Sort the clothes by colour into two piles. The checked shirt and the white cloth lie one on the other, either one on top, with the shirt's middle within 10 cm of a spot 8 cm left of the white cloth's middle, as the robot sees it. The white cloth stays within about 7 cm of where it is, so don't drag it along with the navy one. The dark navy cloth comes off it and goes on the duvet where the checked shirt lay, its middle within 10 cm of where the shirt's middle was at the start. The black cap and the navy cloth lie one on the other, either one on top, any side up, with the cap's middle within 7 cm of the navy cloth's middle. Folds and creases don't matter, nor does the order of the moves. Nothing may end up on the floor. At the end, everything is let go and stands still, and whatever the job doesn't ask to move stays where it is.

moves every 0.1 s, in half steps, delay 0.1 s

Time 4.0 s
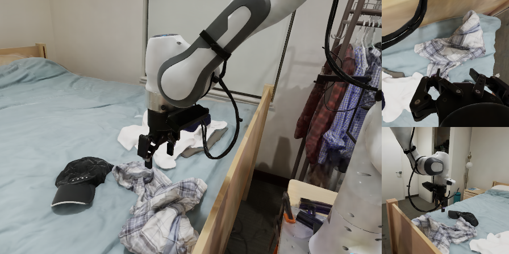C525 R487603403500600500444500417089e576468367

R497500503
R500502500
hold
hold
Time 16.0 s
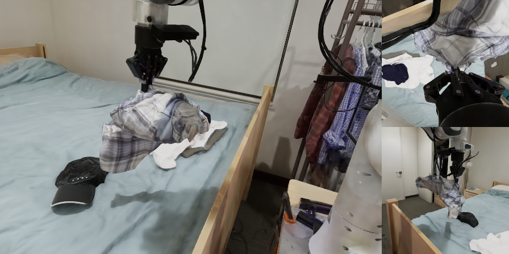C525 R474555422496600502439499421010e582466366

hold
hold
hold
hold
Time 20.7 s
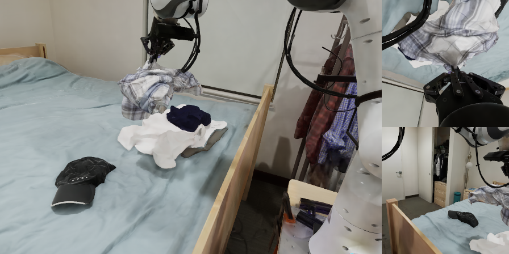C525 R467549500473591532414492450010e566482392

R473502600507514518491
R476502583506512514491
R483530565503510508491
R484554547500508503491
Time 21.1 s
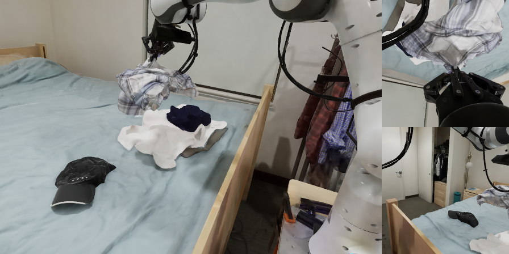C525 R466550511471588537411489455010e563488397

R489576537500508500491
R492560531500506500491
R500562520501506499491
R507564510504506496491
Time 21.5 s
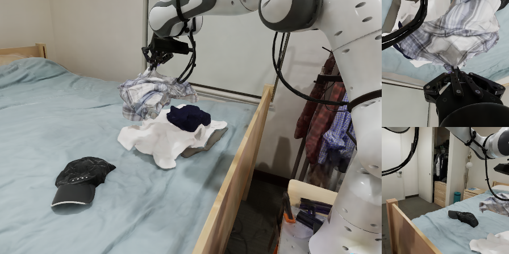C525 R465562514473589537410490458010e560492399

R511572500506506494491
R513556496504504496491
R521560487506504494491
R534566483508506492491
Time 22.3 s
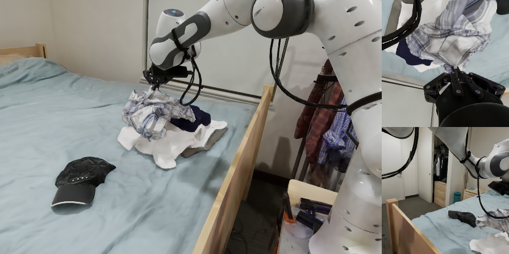C525 R470584511481588544407499462010e556494397

R537572477506504492491
R534574483506504492491
R531558491504504493491
R530560496503504492491
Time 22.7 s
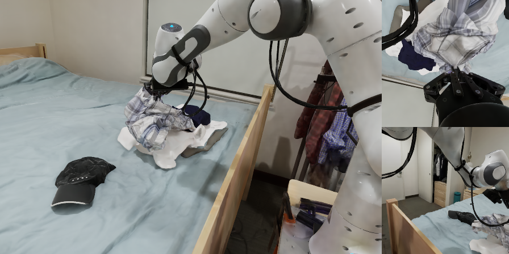C525 R472593508484587547407503464010e553495395

R527556499501504493491
R528558500501504493491
R528552500501504493491
R531552500500504492491
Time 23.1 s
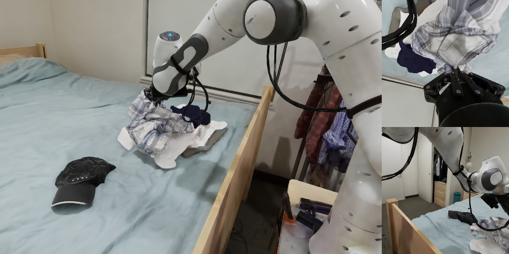C525 R472598507485586548407504464010e551496395

R533548501500504492491
R531546500500504492491
R531548500500504492491
R533552499499504493491
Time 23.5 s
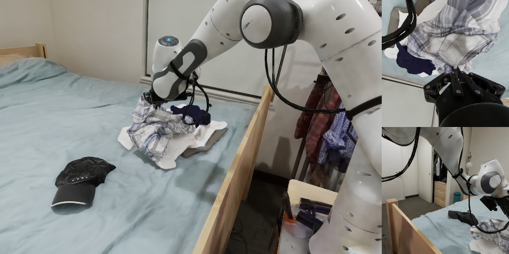C525 R472600507486586550407505464010e550498395

R534556497497504492491
R537558497497504492491
R537554497497504492491
R537552497496504490491
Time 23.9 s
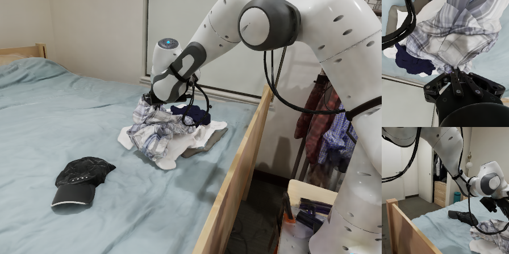C525 R472601507485585551407505464010e549499395

R538550496496504490491
R538550496496504490491
R538550496496504490491
R538548496496504490491
R538548496496504490491
R538548496496504490491
R538548496494504492491
R538548496494506492491
R538548496494506492491
R538548496494504492491
R538548496494504492491
R500500500500500500491
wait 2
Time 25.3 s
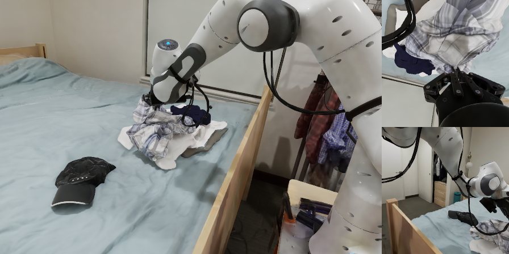C525 R471601507485585551407505464010e549499395

R506506500
R508506500
R508506500
R521502510
R530500518
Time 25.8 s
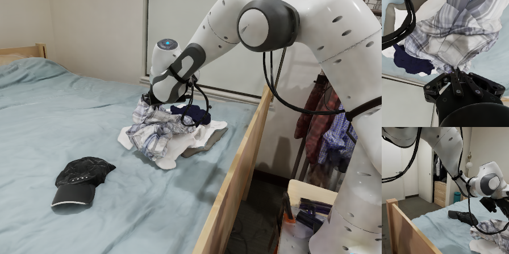C525 R471601507485584551407505464010e549499395

R531500517
R537500520
R537504520
R538506518
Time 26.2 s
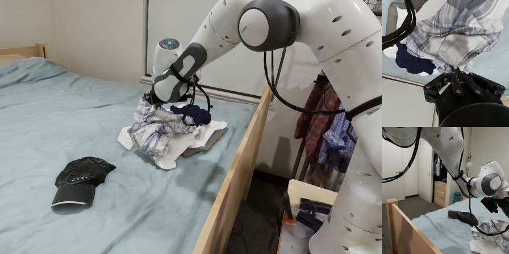C525 R473600510485584552406505465010e550499395

R535506516
R535510513
R537514511
R537516511
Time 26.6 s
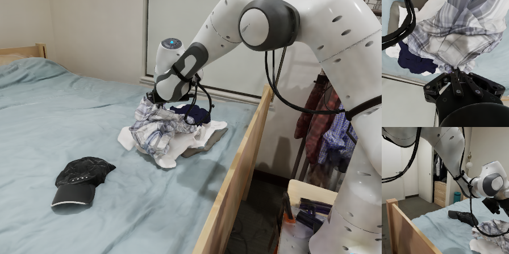C525 R475600511485584552406505466010e550499396

R541520513497496497491
R540520511497496497491
R537520508497496494491
R535520507497496494491
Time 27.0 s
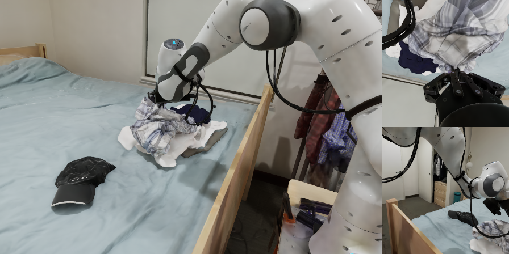C525 R476600512485584552406504466010e551499397

R534520506497494494491
R534520506497496494491
R534520506497496494491
R533520504497496494491
R533520504497496494491
R533520504497496494491
R533520504497496494491
R533520504497496494491
R533520504497496494491
R533518504497496494491
R533518504496496496491
R533518504496496496491
R533518504496496496540
R533520504497496494540
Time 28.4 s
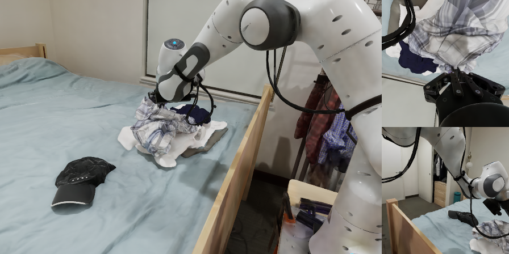C525 R476600512485584552406504466011e551499397

R531520503497496494540
R530520501496496496532
R523516500497496497523
R514510497497498497513
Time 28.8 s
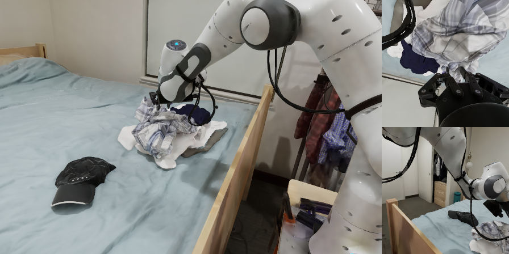C525 R479602513485584552407506465050e551499398

R507504496
R501500496
hold
hold
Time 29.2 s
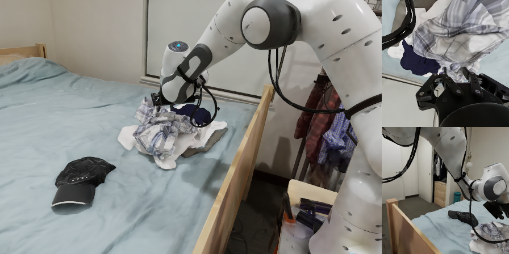C525 R480603513486585551407506464054e552498398

hold
hold
hold
hold
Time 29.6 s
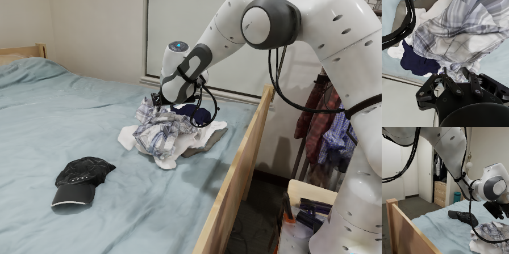C525 R480603513486585551407506464054e552498398

hold
hold
hold
hold
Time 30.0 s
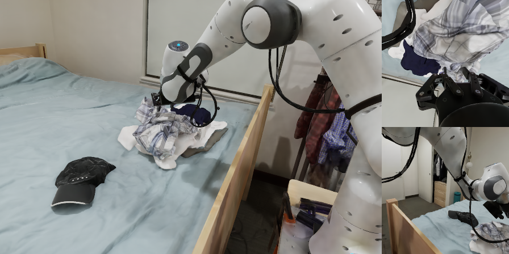C525 R480603513486585551407506464054e552498398

hold
hold
hold
hold
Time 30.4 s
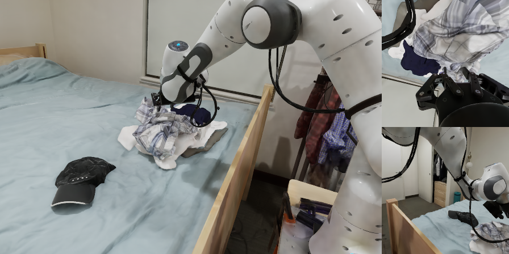C525 R480603513486585551407506464054e552498398

hold
hold
hold
R503474497501500501506
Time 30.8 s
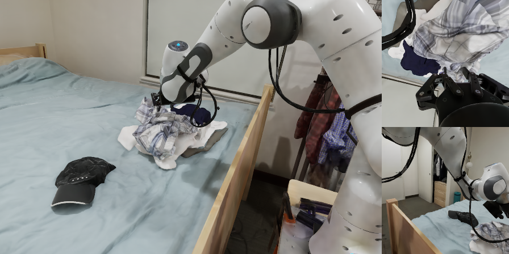C525 R480603513486585551407506464054e552498398

R507448493501500501507
R520406494501500501523
R533372493501500501517
R550382504499488496521
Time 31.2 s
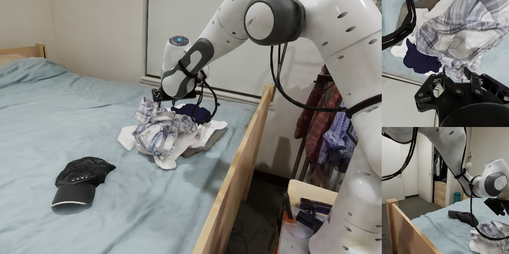C525 R482594514487585551407507465069e555494397

R561406516497476492513
R550444513496476493500
R547480527496472493500
R542502537496470493500
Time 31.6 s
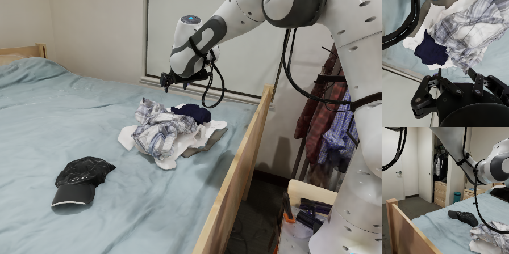C525 R493582518487586549411511456082e563488397

R540510542496468493500
R541510555497468492500
R541508566497468492500
R538512575497466492500
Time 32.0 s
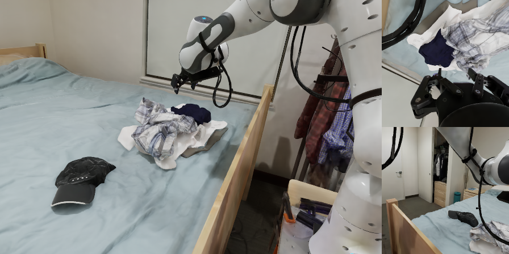C525 R503584524486589543420515442082e568488402

R517510559500476494500
R514512562501476496506
R510512561501476496506
R510510561500476497500
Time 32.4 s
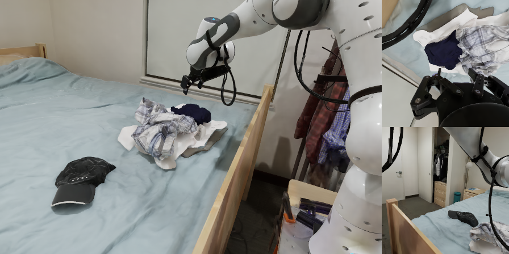C525 R510586531486591539429518432088e572491408

R513508561500480497500
R509506554501484499500
R501504547503488500500
R496502541501490501500
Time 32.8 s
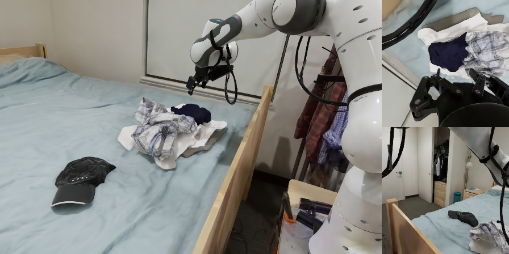C525 R515588537486592537436520426088e574494412

R492502537503490503500
R493500535503492503500
R494500534503492503500
R494500534503492503500
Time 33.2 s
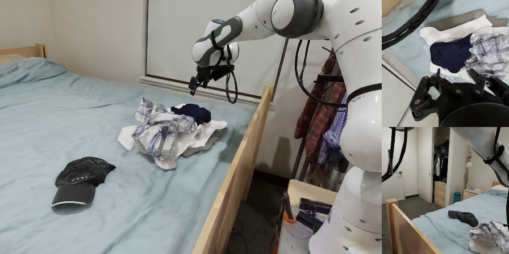C525 R517589540486592536439520423088e575496414

R494500534503492503500
R492498531503494503500
R489498525
R484496521504498504500
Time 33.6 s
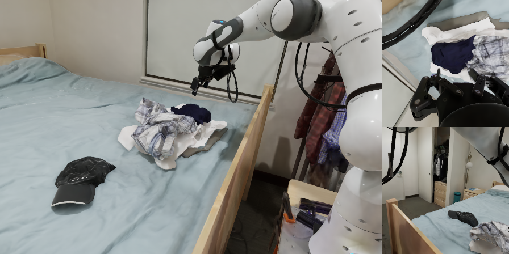C525 R518589542486593535442521421088e575498415

R483496520503500506500
R484496518503500506500
R484494518503500506500
R487496516
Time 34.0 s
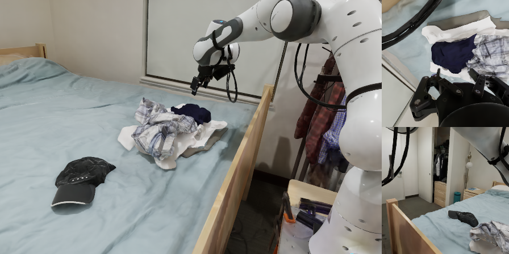C525 R517589542485592535442520421088e576499416

R492498511
R496500507
R497500503
hold
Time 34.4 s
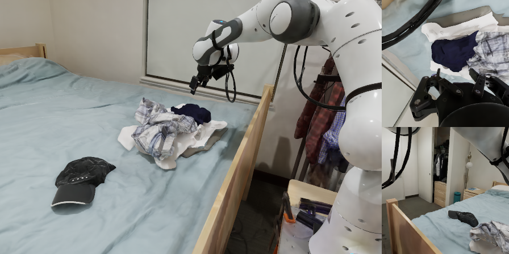C525 R516589544484592535441520421088e576500417

hold
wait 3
R496520487496492499490
R491540475492486497490
R486564460486478497475
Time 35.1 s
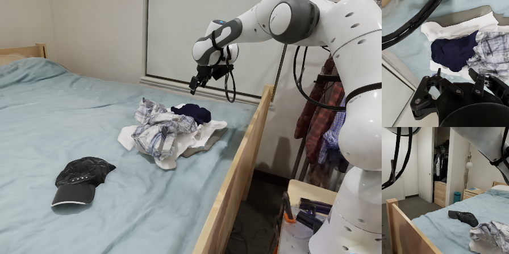C525 R515590543483592534444519420078e576501418

R487580451482474496483
R489580449480474494486
R490578456480476494488
R489574463483476494491
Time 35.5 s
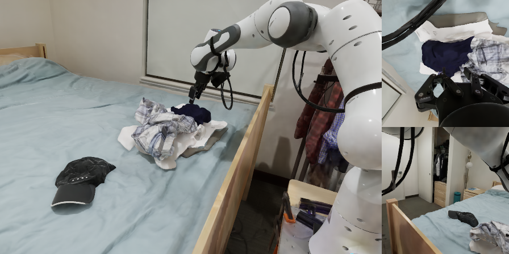C525 R513602537481595524455513412060e576504420

R487572479487484496491
R486570492493490499500
R490550499496496499500
R490544504
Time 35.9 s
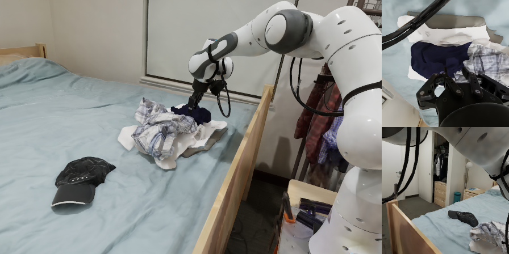C525 R511613534481596518461509408051e575509422

R490538510
R489536511
R489528511
R489526511
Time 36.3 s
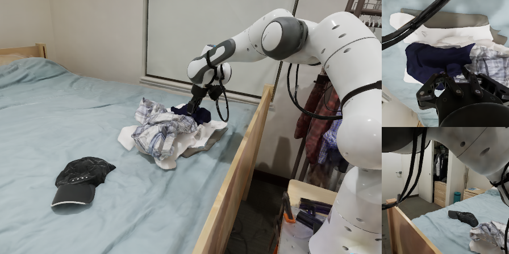C525 R510617534480597517461509408051e575513424

R489526508
R487530507
R489534506
R487536504
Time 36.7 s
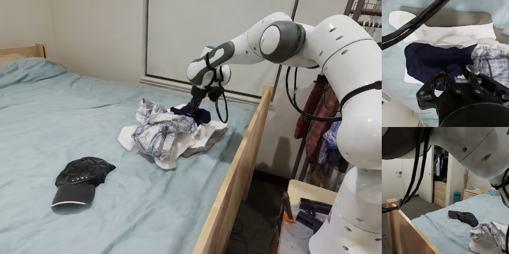C525 R510619536480596518461509408051e574515425

R487538501
R489538500
R487534499500498497460
R489532497500498497460
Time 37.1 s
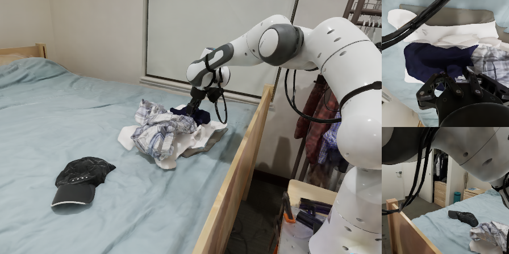C525 R510620537480596518461509408048e574517425

R490532496500498497460
R492534492499498499463
R493534490497498497472
R493534490497498497480
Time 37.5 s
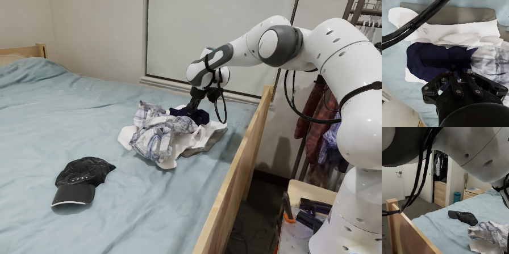C525 R509620537479596518461509408018e574517426

R497532492499498496483
R497532492499498496483
R497530492499498496483
R497532492
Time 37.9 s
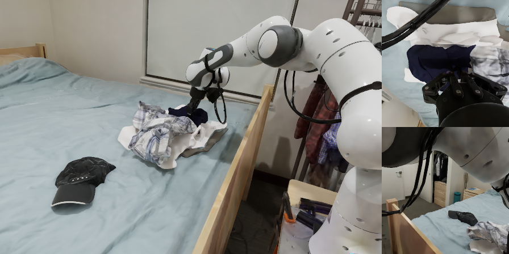C525 R509620537479596518461509408017e574518426

R497530492
R497530492
R497530492
R499530493
R499530493
R499530493
R499530493
R499530493
R499530493
R499530493
R499530493
R499530493
R499530493
R499530493
R499530493
R499530493
R510516507501500496490
R523502523506500494490
R534486537508500494490
R545474548513500493490
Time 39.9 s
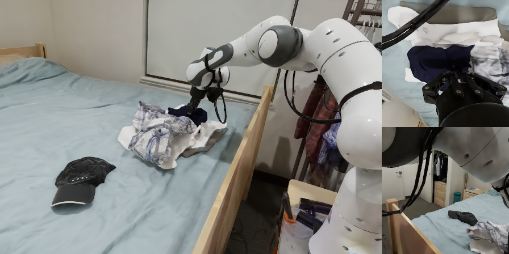C525 R510619539479596519461510409016e574517426

R548454548513500493490
R544436544511500494485
R535406532508500494489
R530382518506500494490
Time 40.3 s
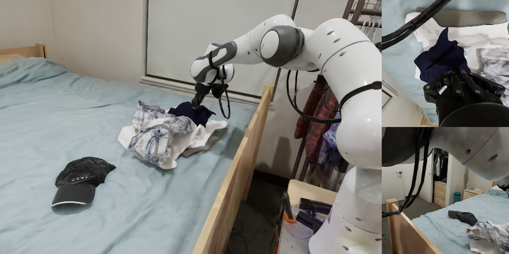C525 R515612546479595525460515410010e576516426

R524366501501498493490
R520360489499498493491
R514356472499498493491
R510354462499500493491
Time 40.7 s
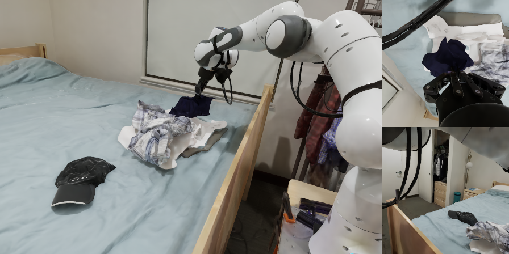C525 R517592548479594527460517410010e578509423

R503354443496500493491
R496354425496500493491
R490354414496502493491
R489356407496504496491
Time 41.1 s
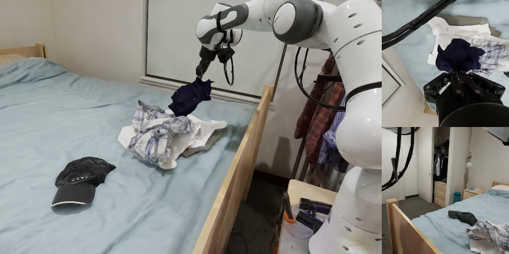C525 R515569544479594527463518409010e579499417

R494378412496506496491
R501400422496508496491
R510442442494508494491
R514476458494508494491
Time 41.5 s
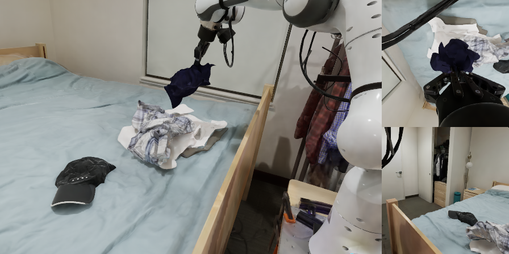C525 R511552535479594527464518409010e579490411

R517498472496508496491
R516504479496508496491
R514502480497508497491
R514496483497508497491
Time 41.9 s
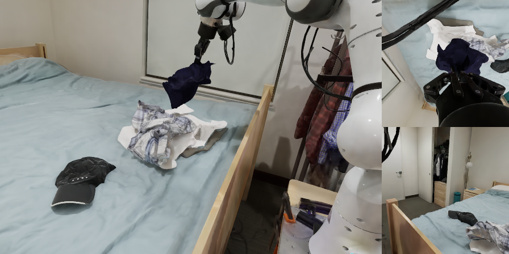C525 R512552533480595526464517408010e580488409

R513494484500508497491
R511494489500506497491
R510496493
R507498499
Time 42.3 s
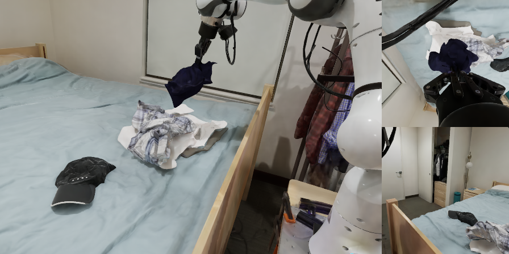C525 R513551531481595525461516410010e580487408

hold
R499504504
R499504504
R497502506
